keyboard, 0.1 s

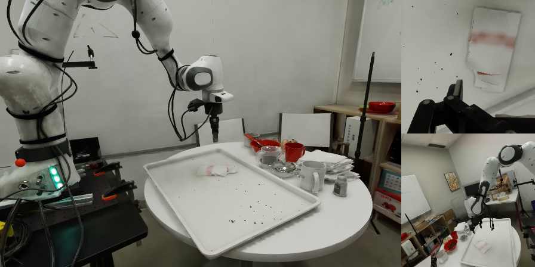R 51 289 916, 3 100 4, 3 -4 100, 88. Camera 458, -1 27 96, 100 5 0

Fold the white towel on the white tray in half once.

> f1
